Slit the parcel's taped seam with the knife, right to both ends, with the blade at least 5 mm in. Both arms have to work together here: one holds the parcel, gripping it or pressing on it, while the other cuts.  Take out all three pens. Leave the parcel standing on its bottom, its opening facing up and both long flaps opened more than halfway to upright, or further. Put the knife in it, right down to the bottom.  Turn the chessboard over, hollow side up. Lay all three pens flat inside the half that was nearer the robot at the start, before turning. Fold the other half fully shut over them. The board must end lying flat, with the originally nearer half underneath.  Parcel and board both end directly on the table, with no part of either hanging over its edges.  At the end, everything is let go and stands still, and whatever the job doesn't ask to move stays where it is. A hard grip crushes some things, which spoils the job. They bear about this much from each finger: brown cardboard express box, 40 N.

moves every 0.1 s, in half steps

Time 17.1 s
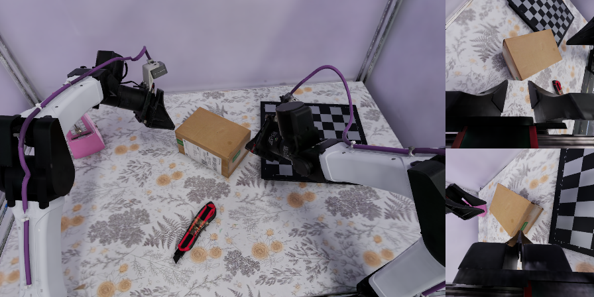C550 R516649380460553575580560500000 L461651401580556522546468417048

L500524542516508483500
L499528536511508487500
L499526532511508487500
L501522530511508489500
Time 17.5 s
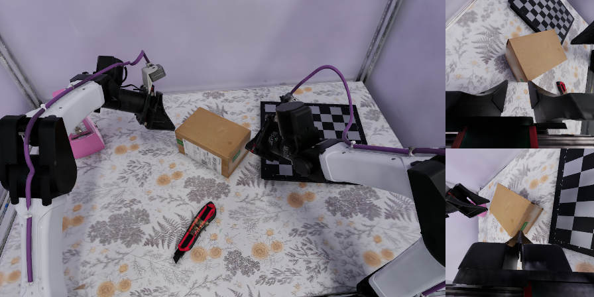C550 R516649380460553575580560500000 L461655403582553522544468416048

L501514532513508487500
L499512532513506489500
L499508530513506489500
L500504526513506491500
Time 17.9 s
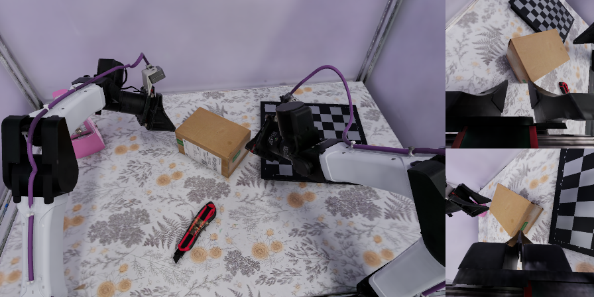C550 R516649380460553575580560500000 L460656405583552522543468415048

L500502524511506491500
L500502522511506493500
L500502520511506493500
L500504520509504493500
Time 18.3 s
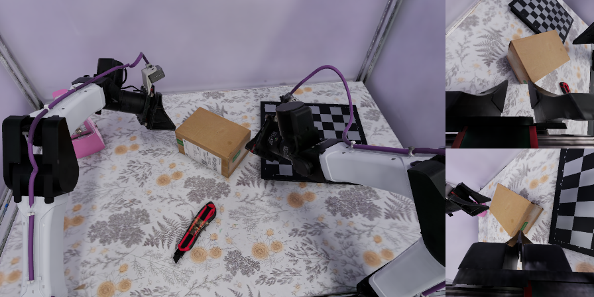C550 R516649380460553575580560500000 L461656406584550522541469414048

L499504516507504495500
L499504512504502496500
L499498506
L502494502
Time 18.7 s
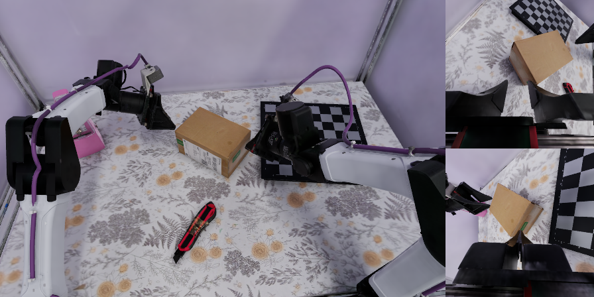C550 R516649380460553575580560500000 L460657408585548522540470413048

L502494500
L502496498
hold
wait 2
R507524517 L523512514500500500460
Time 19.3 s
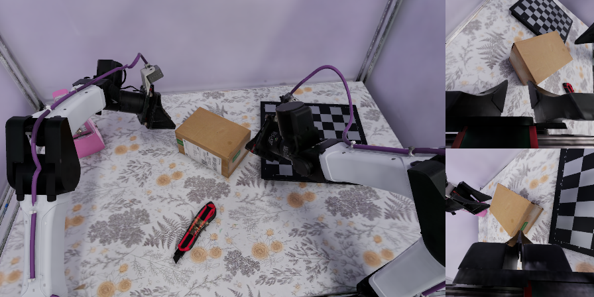C550 R516649380460553575580560500000 L460657408585547522540470413048

R513546533 L543526530502500500460
R515550535 L547530532502500500463
R522556542502502498500 L557546537498498500492
R520548548506500499500 L565556538
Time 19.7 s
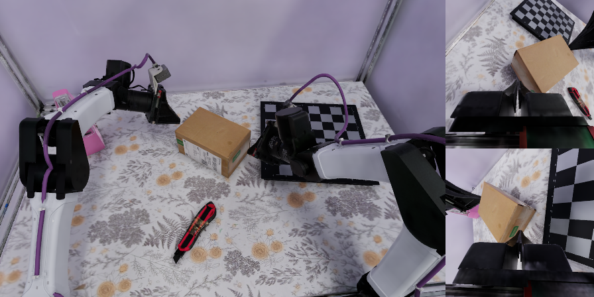C550 R518660384462556574581559496000 L466660413586545522538472412000

R512528543510498501500 L547542536496496502500
R510526543508498501500 L539538534498494504500
R504510543512498501500 L532534525496494504500
R492496543512498501500 L531522515498494504500
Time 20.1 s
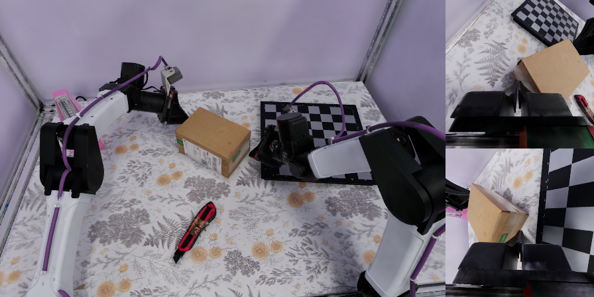C550 R520668387463557573581559496000 L472664417587545522537472411000

R484488543512498501500 L532518503498494504500
R474464542516496505500 L536518483492498501500
R470450539519494508500 L539518473488502501500
R475456530515494507500 L528506478490500501500
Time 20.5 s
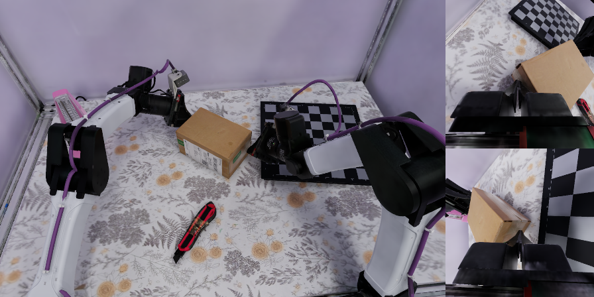C550 R518668391462555574580559497000 L477667416587545521537470412000

R482466522512496505500 L517498487
R473446506510496505500 L506478476
R465422491510496505500 L497458464
R454400476510496505500 L488440451
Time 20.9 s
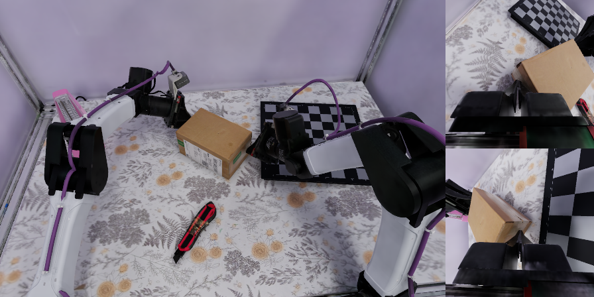C550 R517667389462556574581559498000 L476667414586546521538469413000

R447378465511496507500 L485418444
R451362469517494508500 L483404444
R458362476518492506500 L483404440
R466380493520484502500 L486410436499500494500
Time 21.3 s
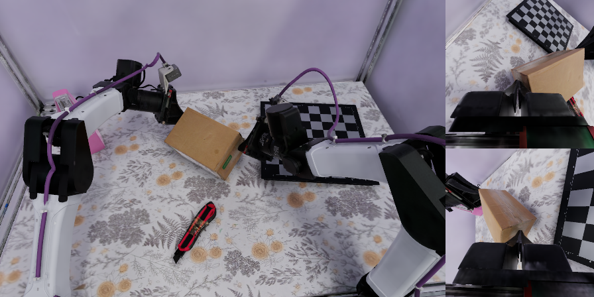C550 R511653383458553573581559503000 L471657410585547523540471413000

R469396507524476498500 L486416434497496492500
R466420519528468499500 L480430434499488490500
R458434524532462499500 L477432440503480488500
R447440529534458501500 L473446445507476485500
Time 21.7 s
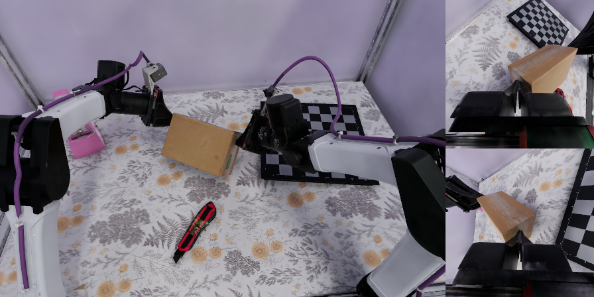C550 R508649383453552571582554515000 L464651401584546530546470417000

R441444535538456501500 L470454455511472485500
R436444538540454504500 L467462463513472485500
R432438536542452506500 L465468467515470485500
R430434536543450508500 L461468470515470485500
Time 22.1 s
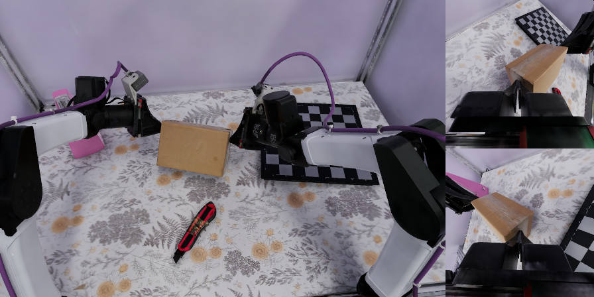C550 R504650387443548567580549533000 L456650394580541544557470424000

R431436534543450508500 L456468472517468485500
R429438532543448508500 L456466474519468488500
R429440530543450508500 L454466476521466490500
R425444529541450510500 L450466477523466492500
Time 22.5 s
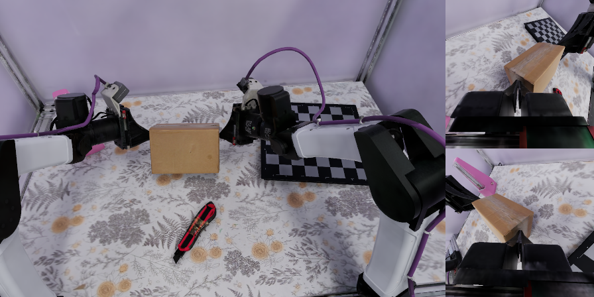C550 R496649391431541560572543554000 L448650388574535558567471432000

R423446527541450510500 L448468479523466494500
R423448525541450512500 L444470479523464494500
R424450523541450512500 L442472479522462496500
R424454519539450512500 L450484475520466496500
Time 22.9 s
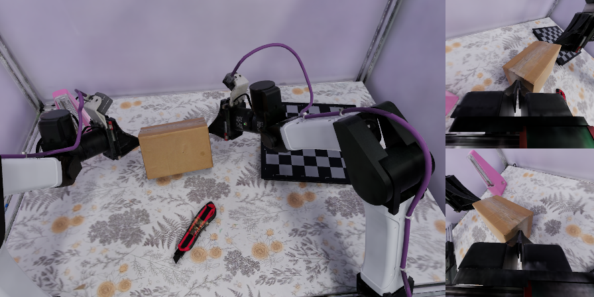C550 R487648396420532550559537572000 L441650383565530570576474441000

R422458517539450512500 L460490474520470496500
R436476500533456511500 L476502478516478497500
R449494481529462509500 L488512477512486497500
R467508463521470508500 L498512478508490499500
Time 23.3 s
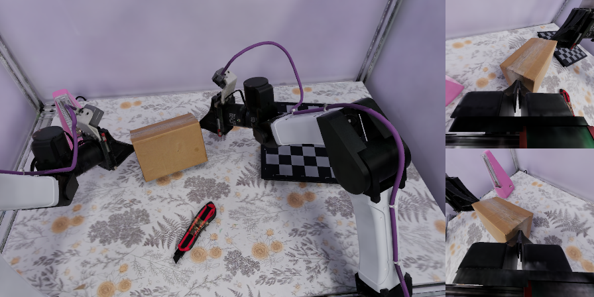C550 R481648400412524542548528583000 L437651379559525576580477445000

R476516452514476505500 L502514476506492499500
R483522442508480505500 L504514474504494498500
R485520440504482502500 L504510474504492498500
R487512443504484502500 L506508474504494498500
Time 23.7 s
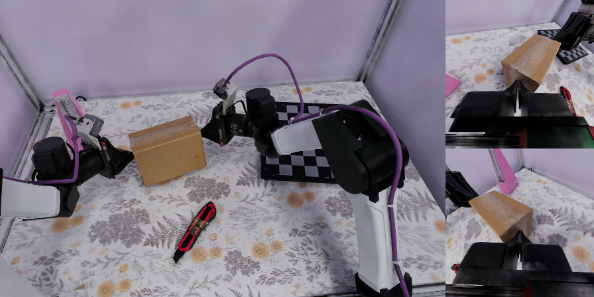C550 R481653395411523539544527586000 L437655375558525577581477446000

R487502447504486502500 L508506473504494498500
R486488459506488505500 L508496481504494498500
R485474470508490505500 L507490489506496499500
R493464487510492505500 L495488493506494501500
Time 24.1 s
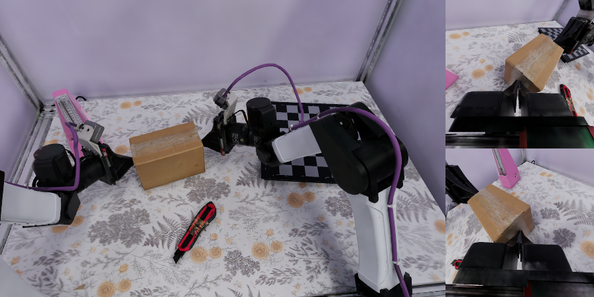C550 R482657391410524537543527586000 L438656373558525578582477447000

R506464497510494505500 L480490494504492500500
R520466502510498503500 L467490487504490500500
R535466507510500503500 L456490480504488502500
R544460502510500503500 L457492468502490502500
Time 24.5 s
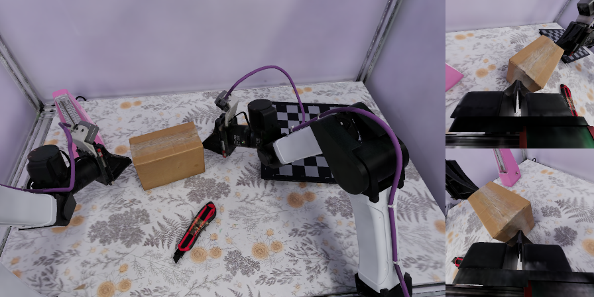C550 R484658390410525536543528586000 L434655372556524579583477449000

R546452500510500503500 L467494463502492502500
R539446493512498505500 L480498460
R527446488512496505500 L487504463
R523454488510496503500 L487508467
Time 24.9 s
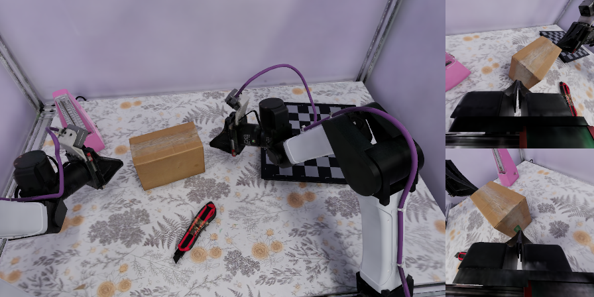C550 R489656390411524538544528586000 L431653369555523581584479449000

R521460490510496503500 L489508471
R523460494510498503500 L488510473494496501500
R523462492510498503500 L488510473494496501500
R523462494510498503500 L488510473494496501500
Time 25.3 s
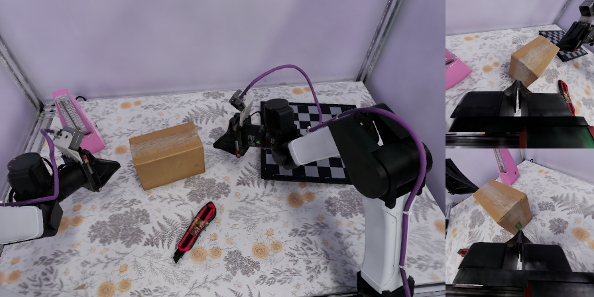C550 R492656388411524538543528586000 L430651366555523580583479449000

R516462495510498503500 L490514475494496499500
R510460501512498503500 L494516481494496499500
R506462501510496503500 L495516486494496499500
R506466501510496503500 L495516488496496500500
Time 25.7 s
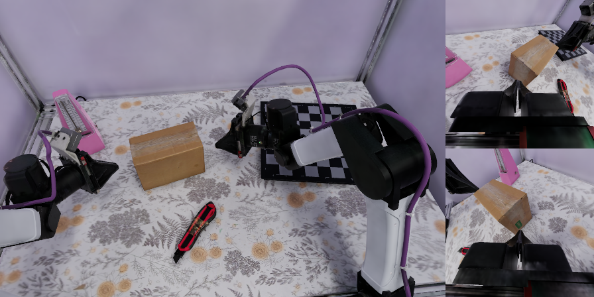C550 R493655387410524537543528586000 L430651365555523580583479449000

R506466501510498503500 L495516488496496500500
R506466503510498503500 L495516488496496500500
R506468503508498503500 L495512491
R504480502506498503500 L494502497
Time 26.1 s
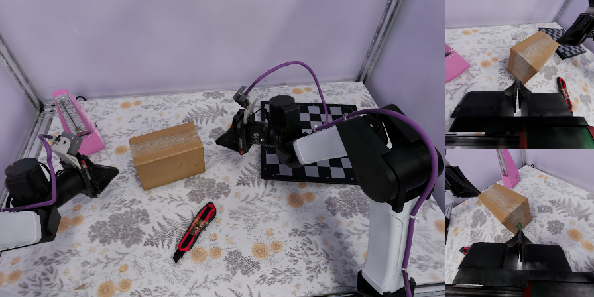C550 R493651387410522538542525587000 L430654363555524580583477450000

R502494500 L496498502
L496496502
R498504500 L498496502
R498504500 L498498504
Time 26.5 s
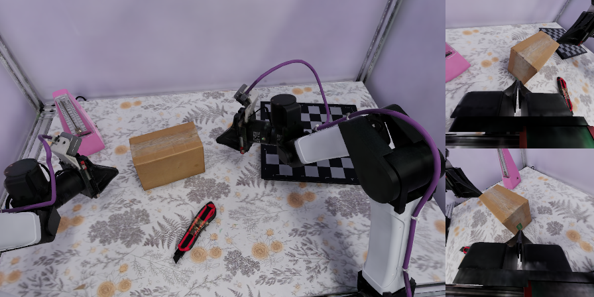C550 R494650387410521537542524588000 L429653363555524580584477450000

R498504502 L498498504
R498504500
R498504500
R498504500
R500504500
R500504500
R508506497494508503540 L512474501504502504540
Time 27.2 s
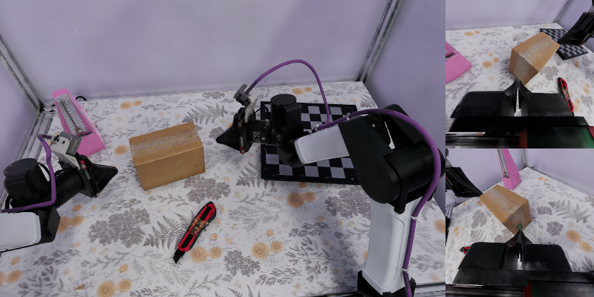C550 R494650387410521537542524588003 L429653363554524581584478451003

R517506493489516509540 L524446504509506507540
R525508492485522515540 L536420505515510511540
R522498498487522513540 L534426507513510509525
R524484504488524517540 L535426511513510511521
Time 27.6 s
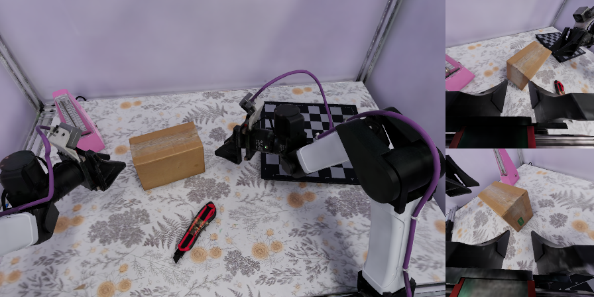C550 R496654384411521541546532583065 L432643364555519581583486446056

R525476508490526519530 L537432511509510511513
R532476503488530521507 L545426510511512513500
R526476506490526517500 L537434509511510511500
R528472506490528519500 L541436510515510513500
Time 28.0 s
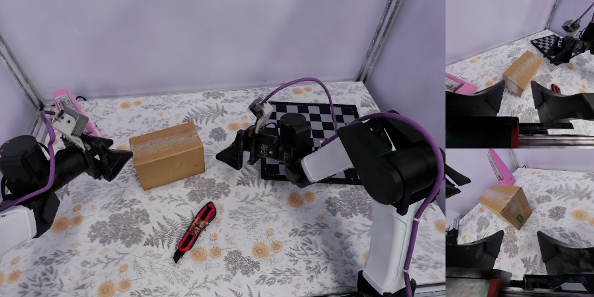C550 R500655383414518548551541576083 L438633365559516579580495441062

R530470507490530521500 L549442510517512516500
R534476503488532521500 L555440511519514516500
R538478503486536525500 L565428514526516520500
R542476504484540527500 L567426514532518523500
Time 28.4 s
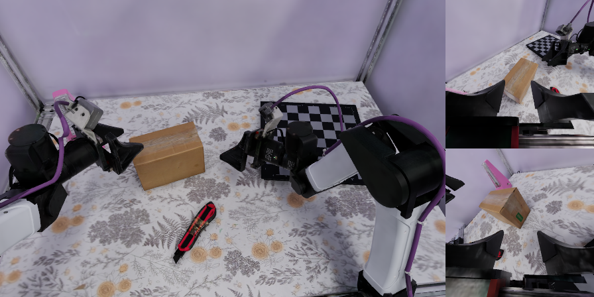C550 R504656381420516557557550565083 L447626366564514575575507434062

R535474507488534525500 L557440513528514519500
R540474506486538527500 L561446514530516521500
R541472508485540529500 L565452516532516523500
R538476505488534523500 L555456517528514519500
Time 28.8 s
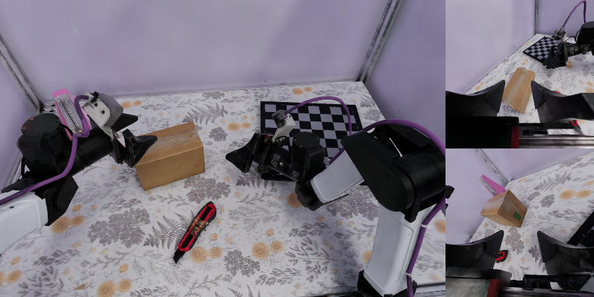C550 R509656379427515567560561551083 L456619367570510570567524430062

R540476506486536525500 L562458520530516521500
R542474506486540527500 L566462520534516523500
R548480498481546530500 L582462523542520526500
R553482497479548532500 L594462523546524528500
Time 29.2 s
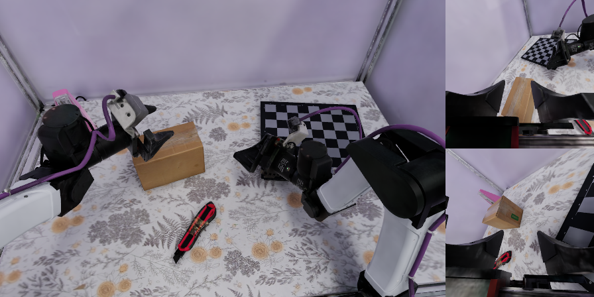C550 R515657377438516577561571535083 L467616369576508564556541428062

R551482497479548534500 L590468522548524528500
R551482497479548534500 L588472524550522529500
R549484494479548536500 L590478522550524527500
R549486494477550536500 L592486522550524527500
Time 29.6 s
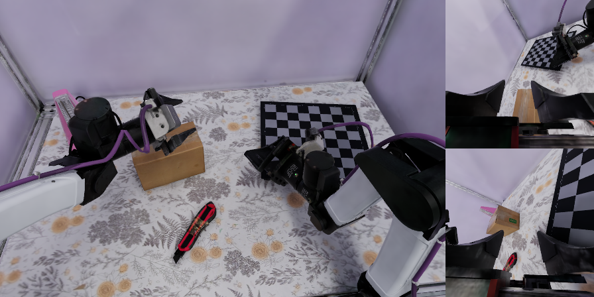C550 R522657374453518586556582514083 L480615372583508556540561432062

R551490495477550534500 L595494521550524527500
R551494493475550534500 L595502521552526527500
R553502491471548532500 L595510517552526527500
R555512487469548531500 L595516517550528527500
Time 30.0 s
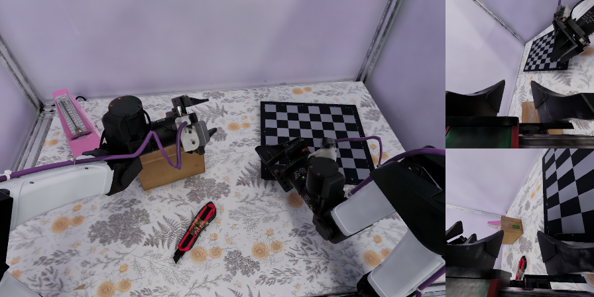C550 R528654372468520593543590496083 L493619375588509547523579443062

R543516490474538522500 L571508510538522520500
R543524488474536520500 L570514508537522517500
R541528488472536520500 L570522506537522517500
R539526485474534518500 L570524506535522515500
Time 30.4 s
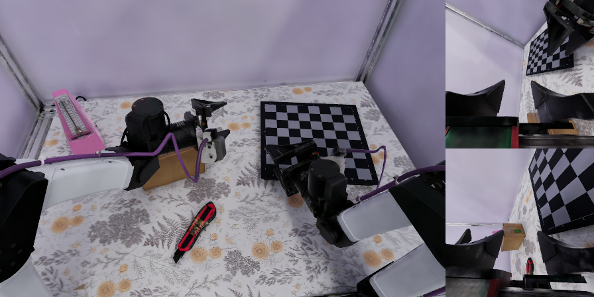C550 R533654370479526594531593482083 L502624377591511541509589455062

R539522485474532518500 L572544504531522515500
R539524485474532516500 L566552504529520515500
R542530484472532516500 L566556506531520513500
R535530485477528510500 L554538503525516508500
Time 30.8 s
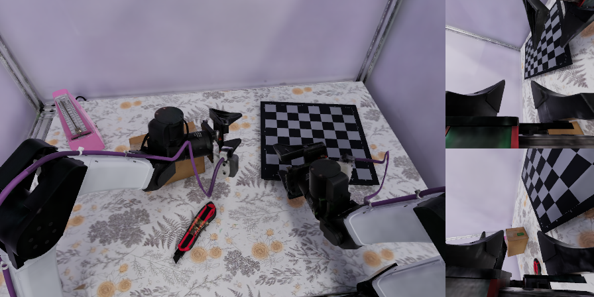C550 R536654368488531594520594471083 L510635378592515535498593464062

R531530487479526510500 L548536500522516506500
R531528487479524508500 L542528500520514504500
R529524489481524508500 L544524502520514504500
R527518488483522509500 L542530500518514504500
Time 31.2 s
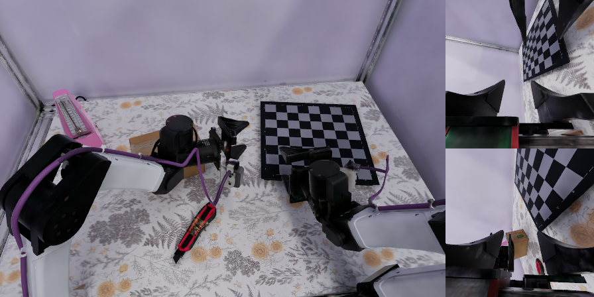C550 R539656367493537593513592464083 L513641379593516533494595471062

R525516492485520507500 L538526497514512503500
R521516494488516505500 L534518497512512503500
R516510495492514503500 L530508499510510501500
R518508496490516503500 L528498497508508499500
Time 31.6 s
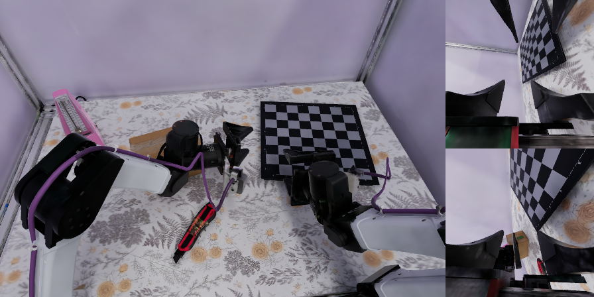C550 R541657365497542591507591458083 L515646380593518531490597476062

R522506496490520505500 L524496496504508498500
R527504494487522507500 L523494494502508498500
R526504496487524509500 L520496496500506498500
R524502496487524509500 L520496496500506498500
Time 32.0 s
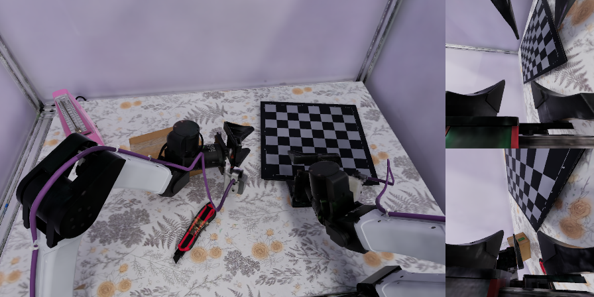C550 R543658364501546589500589454083 L516646379594517531490597478062

R520504498490520505500 L518498496500506498500
R516504499492514501500 L516498495500506498500
R512504501496510500500 L510500495
R510500503498508498500 L504500496
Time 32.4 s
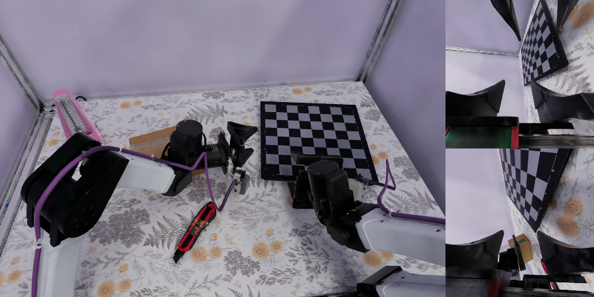C550 R544658363503549587496587451083 L518646379594516529490597478062

R508498505498508498500
R508498503498508498500
R508496503498506498500
R506498503
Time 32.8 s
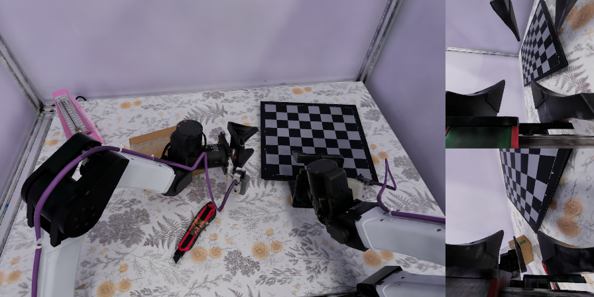C550 R545658363506549587495587451083 L518646379595516528490597478062

hold
hold
hold
hold
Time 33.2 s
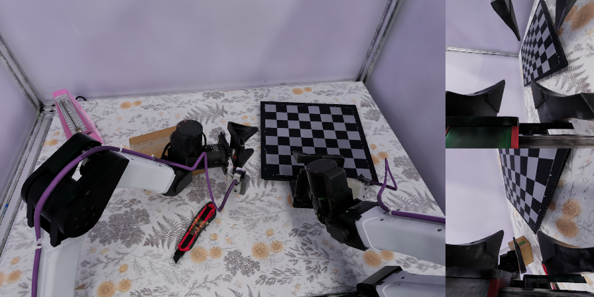C550 R546658363507550587495587451083 L518646379595516528490597478062

hold
R500526498 L502518502
R500554496502500500500 L504536502
R502568496 L504554502
R507570495 L504566500
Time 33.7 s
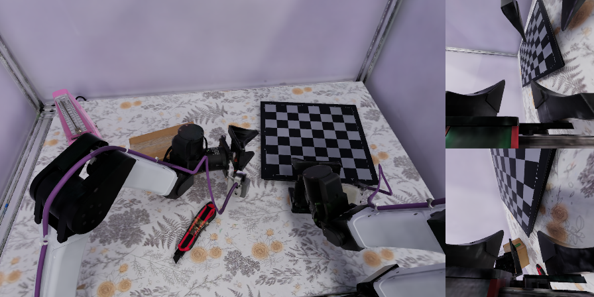C550 R546667363508553585497585447083 L519651379595516528490597478062

R500528500508500503500 L504562500498500500500
R497496508514500505500 L502556500
R498488504512500505500 L502536500
R503496508506500503500 L500518502
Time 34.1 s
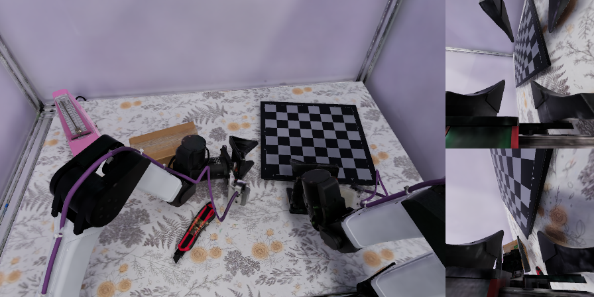C550 R545667364507549587494587452083 L519660379595517527489597477062

R507506515
R506510521 L500494502
R506506527
R499500528
